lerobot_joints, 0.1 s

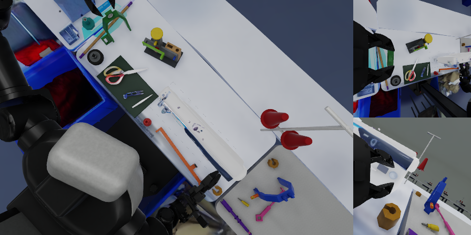R joints -142 -138 -146 -100 -112 -56 45, 265 -354 81, 100 -3 1, -1 -50 -86, 55. L joints 60 114 25 -54 51 -39 -79, 415 492 234, -7 -46 -88, -99 14 0, 53. Camera 263 -78 1104, 5 5 -100, 71 -70 0
{"right_j1.pos": -141.6, "right_j2.pos": -137.6, "right_j3.pos": -146.3, "right_j4.pos": -99.8, "right_j5.pos": -111.6, "right_j6.pos": -56.4, "right_j7.pos": 45.3, "right_grip.pos": 60, "left_j1.pos": 59.6, "left_j2.pos": 113.8, "left_j3.pos": 24.8, "left_j4.pos": -54.1, "left_j5.pos": 50.5, "left_j6.pos": -38.7, "left_j7.pos": -78.8, "left_grip.pos": 57}

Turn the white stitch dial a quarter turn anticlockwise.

{"right_j1.pos": -141.6, "right_j2.pos": -137.5, "right_j3.pos": -146.2, "right_j4.pos": -99.8, "right_j5.pos": -111.7, "right_j6.pos": -56.5, "right_j7.pos": 45.3, "right_grip.pos": 15, "left_j1.pos": 59.6, "left_j2.pos": 113.8, "left_j3.pos": 24.8, "left_j4.pos": -54.1, "left_j5.pos": 50.5, "left_j6.pos": -38.7, "left_j7.pos": -78.8, "left_grip.pos": 56}
